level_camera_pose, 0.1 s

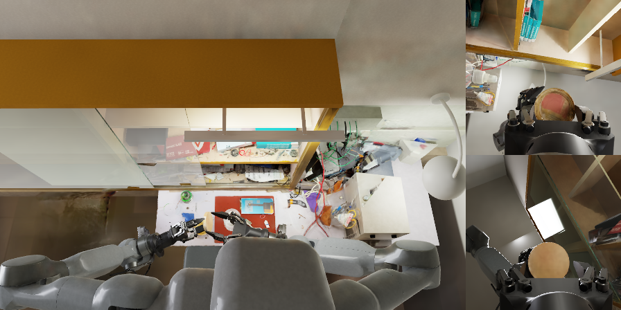R -77 1139 221, -95 -16 26, 17 46 87, 79. L -93 1139 222, 91 -24 35, -28 -96 6, 66. Camera 1448, 0 93 37, 100 0 0
R481785305405484526517546587079 L477785305591476535472404506066

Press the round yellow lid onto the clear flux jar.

R480784305405485525516546587075 L477785305591476535472404506062
